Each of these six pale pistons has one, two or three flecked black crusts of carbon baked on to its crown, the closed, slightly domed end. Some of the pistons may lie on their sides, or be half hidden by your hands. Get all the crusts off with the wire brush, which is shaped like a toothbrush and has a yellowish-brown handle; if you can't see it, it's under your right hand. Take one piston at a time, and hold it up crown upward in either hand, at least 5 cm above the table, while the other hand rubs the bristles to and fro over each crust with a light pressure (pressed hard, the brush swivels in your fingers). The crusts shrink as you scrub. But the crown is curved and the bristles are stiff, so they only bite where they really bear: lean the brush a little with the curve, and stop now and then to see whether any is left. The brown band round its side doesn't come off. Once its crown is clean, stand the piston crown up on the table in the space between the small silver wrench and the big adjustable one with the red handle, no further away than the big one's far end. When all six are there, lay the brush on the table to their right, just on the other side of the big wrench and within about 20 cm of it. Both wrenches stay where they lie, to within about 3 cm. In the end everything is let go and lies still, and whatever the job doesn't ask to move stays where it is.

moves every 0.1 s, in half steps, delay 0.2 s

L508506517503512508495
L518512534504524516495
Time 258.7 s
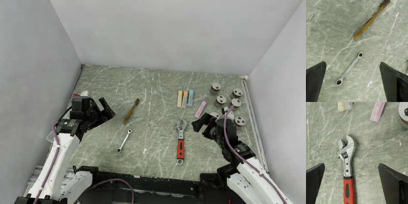C558 R558698338484556581586548484089 L446685343517572567586456526089

L535528554501538524486
L549536570500550528489
L557534581502556530482
L556520592508558529489
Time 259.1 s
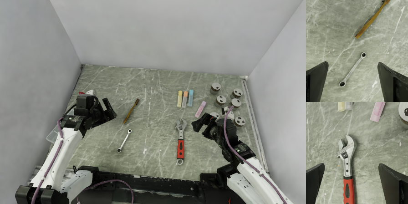C558 R558698338484556581586548484089 L448691345519577561590462520078

L559512595510558529483
L559514595510560529489
L560518593508560529482
L558524589506560529489
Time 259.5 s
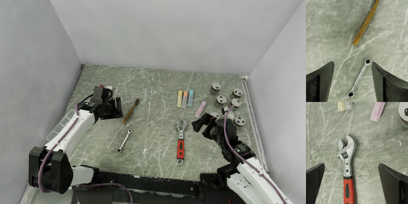C558 R558698338484556581586548484089 L456701354522584549597476497059

L560524589506556528483
L562524589505554526490
L554516576505544520488
L544510559504534516495
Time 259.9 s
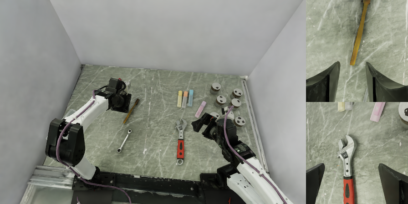C558 R558698338484556581586548484089 L463708365523589540595488471039

L524498533503522510500
L512488519505514505500
L507484509504510501500
L507484509504506501500
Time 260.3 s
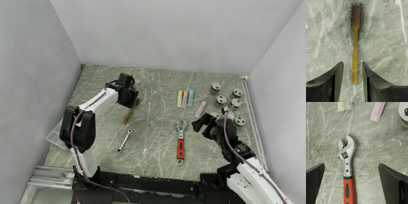C558 R558698338484556581586548484089 L468712373523590537590494458031

L507484509504506499500
L509484509
L509486509
L507490507
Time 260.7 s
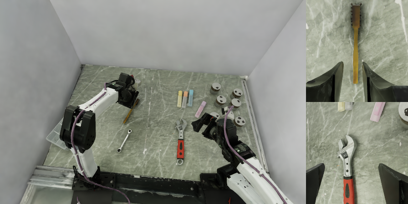C558 R558698338484556581586548484089 L468712374523590536590495456031

L506496501
L504500498
L504502498
hold
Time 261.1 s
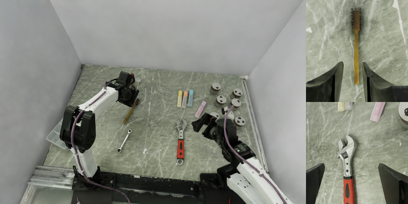C558 R558698338484556581586548484089 L469710375523590538589496455031

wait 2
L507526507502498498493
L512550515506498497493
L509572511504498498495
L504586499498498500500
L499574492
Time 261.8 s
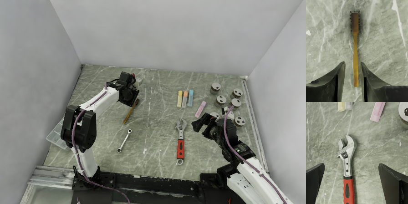C558 R558698338484556581586548484089 L470712376524589539589496454025

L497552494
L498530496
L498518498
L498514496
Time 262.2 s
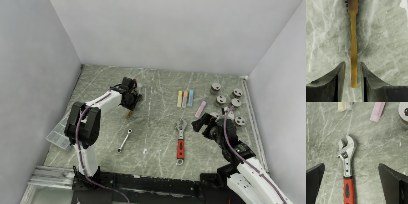C558 R558698338484556581586548484089 L470722375523590537589496454025

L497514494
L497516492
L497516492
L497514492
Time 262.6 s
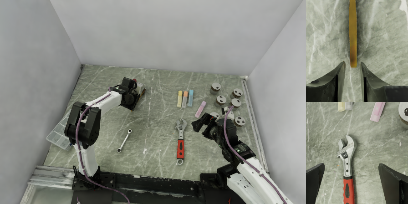C558 R558698338484556581586548484089 L470722376524589538589496454025

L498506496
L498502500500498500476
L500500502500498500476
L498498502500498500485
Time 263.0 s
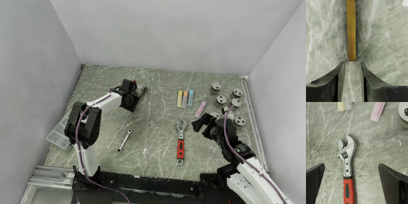C558 R558698338484556581586548484089 L470724375524590537589496454020

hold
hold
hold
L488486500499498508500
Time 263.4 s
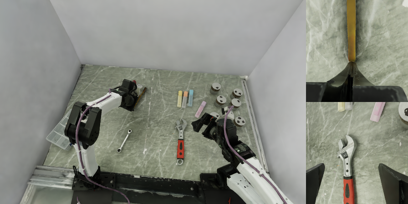C558 R558698338484556581586548484089 L470724375524590537589496454000

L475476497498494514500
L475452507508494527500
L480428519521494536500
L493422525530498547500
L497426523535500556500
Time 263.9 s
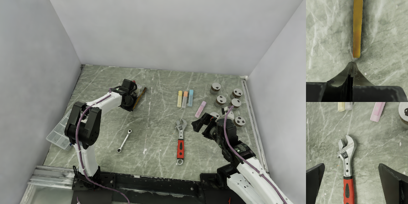C558 R558698338484556581586548484089 L468723374516591537590502456000

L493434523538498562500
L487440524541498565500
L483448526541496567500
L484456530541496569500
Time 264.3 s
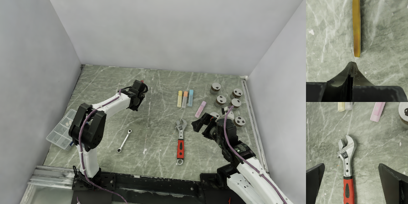C558 R558698338484556581586548484089 L470718375496587549586528457000

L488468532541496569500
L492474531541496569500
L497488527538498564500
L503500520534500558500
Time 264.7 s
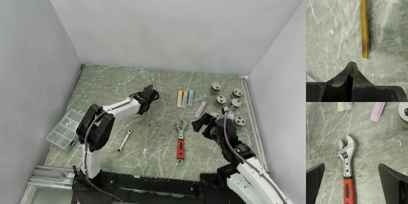C558 R558698338484556581586548484089 L470716377473573562572559462000

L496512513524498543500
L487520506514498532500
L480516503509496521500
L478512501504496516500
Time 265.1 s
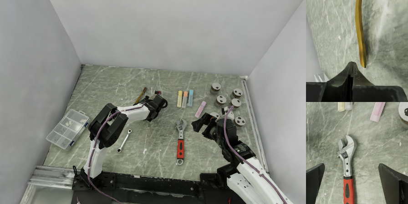C558 R558698338484556581586548484089 L473720379460557571555577469000

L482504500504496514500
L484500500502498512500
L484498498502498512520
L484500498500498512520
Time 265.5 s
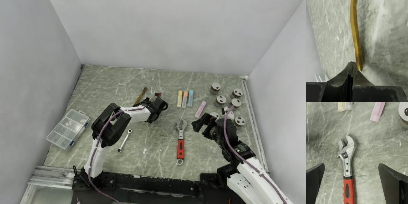C558 R558698338484556581586548484089 L472722380458554572553580471000

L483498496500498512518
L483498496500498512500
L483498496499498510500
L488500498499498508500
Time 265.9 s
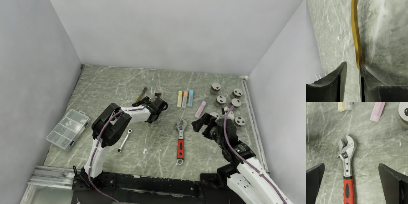C558 R558698338484556581586548484089 L472722380457553573552580472020

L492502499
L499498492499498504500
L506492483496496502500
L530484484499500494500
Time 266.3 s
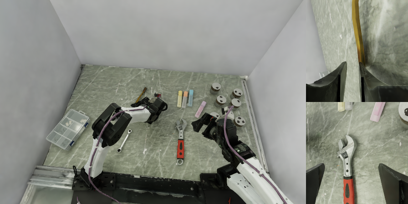C558 R558698338484556581586548484089 L470722379454552572549583472020

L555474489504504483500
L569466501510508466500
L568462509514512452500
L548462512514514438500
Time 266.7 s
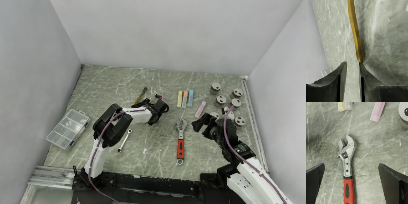C558 R558698338484556581586548484089 L472722377454552572547583470020

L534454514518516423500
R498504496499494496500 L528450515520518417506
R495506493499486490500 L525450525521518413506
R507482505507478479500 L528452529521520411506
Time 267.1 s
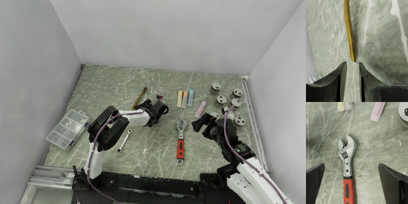C558 R558698338484556581586548484089 L476721375468557576560574469021

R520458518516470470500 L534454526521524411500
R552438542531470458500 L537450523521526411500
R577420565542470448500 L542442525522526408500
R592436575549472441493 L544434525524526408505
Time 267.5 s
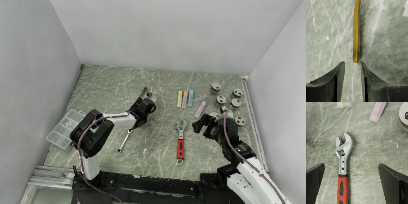C558 R560698339482556581591541491089 L473720375491560580579553469027

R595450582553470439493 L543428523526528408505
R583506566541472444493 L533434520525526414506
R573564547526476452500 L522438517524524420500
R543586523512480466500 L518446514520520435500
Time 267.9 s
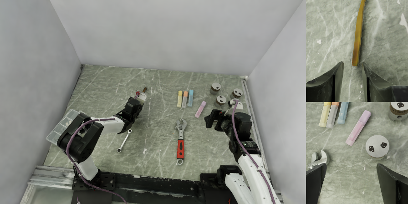C558 R578694348490547588598519501082 L472719376514554583591527467031

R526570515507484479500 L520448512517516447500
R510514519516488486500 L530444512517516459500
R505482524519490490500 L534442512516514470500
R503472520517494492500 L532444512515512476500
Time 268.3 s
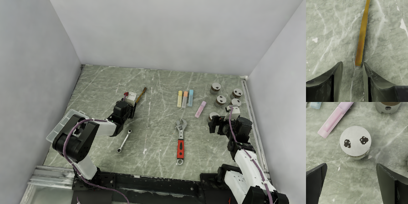C558 R585711349490551585600507507081 L469720377527548584594507466033

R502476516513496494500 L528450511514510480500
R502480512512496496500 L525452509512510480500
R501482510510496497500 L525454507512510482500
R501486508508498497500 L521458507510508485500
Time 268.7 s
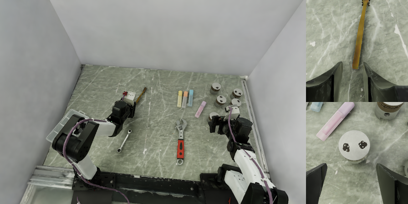C558 R586710350490547587599504510081 L471719377530544584593503465033

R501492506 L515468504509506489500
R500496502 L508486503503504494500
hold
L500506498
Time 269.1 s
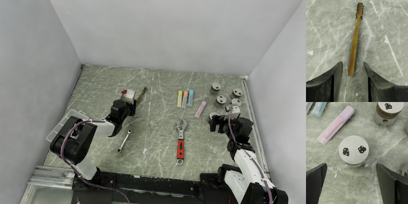C558 R586709352489544589599502511081 L473713378536538585592498462033

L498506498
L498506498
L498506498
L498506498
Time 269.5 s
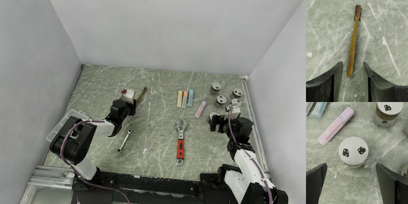C558 R586708352489544589599502511081 L474712378537537585592497461033

L498506498
L498506498
L498506498
L498506498
L495534491477502513500
L493562481454504522500
L499554496443508528500
L509526521443510528500
L512516533441512528500
L509526525435512531500
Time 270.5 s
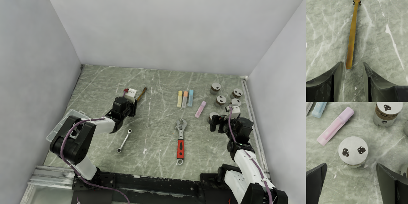C558 R586708352490544589599501511081 L474716378535553578592497461033

L505538509429512531496
L504542499426514534500
L508530513433514529495
L514518528441514526500
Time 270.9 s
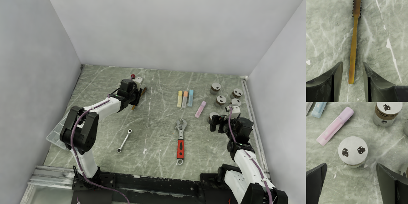C558 R586708352490544589599501511081 L477714388530572562591498458032

L517506540460512517500
L518500544475510511500
L506530513481508509500
L497554492483506506500
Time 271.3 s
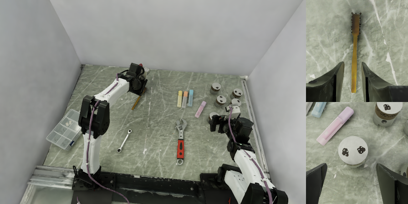C558 R586708352490544589599501511081 L481713398525585546590497456028

L491572477483506506500
L491580475485506506500
L493572481486504504500
L496558486490504503500
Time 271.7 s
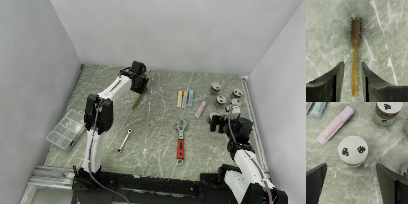C558 R586709352490544589599502511081 L482716399524588541589497455028

L499538496494504501500
L500526498
L500522500
L500522498
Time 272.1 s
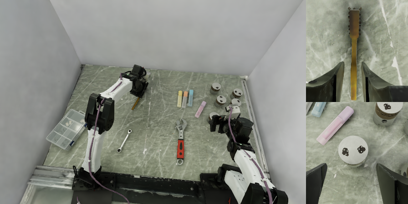C558 R586709352490544589599502511081 L481722397522590538589497455028

L499522496
L499522496496504501500
L499520496496504501472
L499516496496504501472
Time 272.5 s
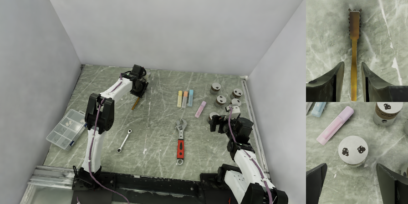C558 R586709352490544589599502511081 L481722397523590538589497455028

L500508498498502500483
L500506498498502500492
L500506498498502500492
L502506498498502500492
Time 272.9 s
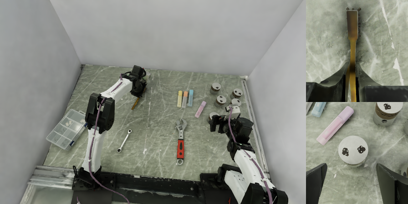C558 R586709352490544589599502511081 L481724397523590537589496454010

L490494503506498513492
L479482507512496527492
L479472511522496542492
L476462515529494555492
L476462515534494564492
L485462512537496566492
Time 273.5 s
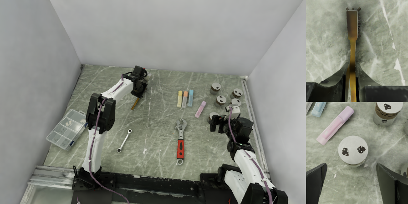C558 R586709352490544589599502511081 L480724398517590539588504453010

L491462509539496566492
L491466509541496565492
L489470507541494565492
L487472510541494565492
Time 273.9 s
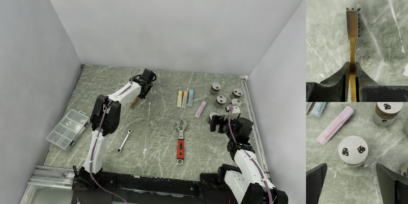C558 R586709352490544589599502511081 L479722398493585552582534454010

L489472509541494565492
L493470507540494563492
L498476502535494556492
L502482498532494548492
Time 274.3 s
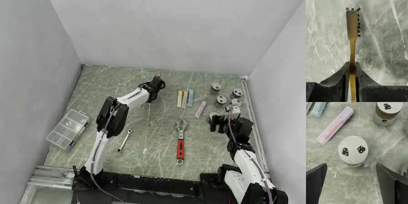C558 R586709352490544589599502511081 L479722399472572564567562460010

L499490496525494537492
L495496495520494528492
L493500495512494519492
L493504495508496513492
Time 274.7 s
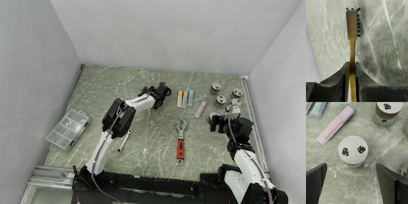C558 R586709352490544589599502511081 L479723399460558571553578466010

L493502493505496509492
L493502491503496508492
L495502491503496508492
L495502491501496508492
